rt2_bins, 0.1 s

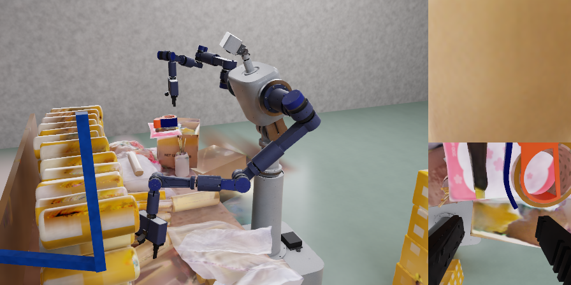R 359 -524 414, -1 0 -100, -13 -99 0, 50. L 697 373 43, 17 10 -98, 49 -87 0, 80. Base. Head -11 60. Camera 867 1665 975, -31 -89 -34, -94 33 0

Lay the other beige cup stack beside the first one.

0 128 128 128 128 128 128 100 128 137 128 129 128 145 135 128 128 128 128 128
